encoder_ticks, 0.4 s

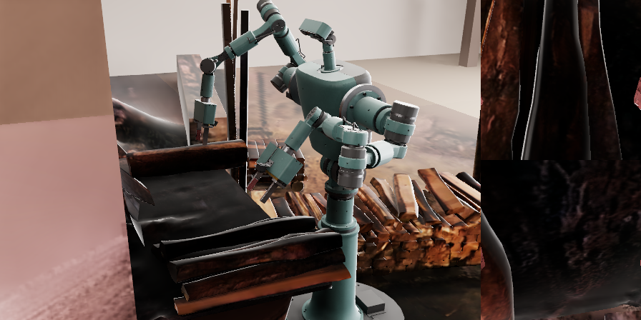R joints 60 115 74 88 -133 -51 -22, 412 -264 173, 17 12 -98, 1 99 12, 86. L joints -24 54 9 -140 -58 93 -108, 403 291 178, 64 3 -77, 6 -100 1, 86. Camera 961 1676 823, -32 -88 -34, -94 34 0
2731,3357,2891,3046,530,1463,1803,86,1772,2662,2153,454,1393,3105,817,86

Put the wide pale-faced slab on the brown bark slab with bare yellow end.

2730,3360,2894,3044,531,1461,1807,86,1714,2670,2134,430,1325,3114,797,86
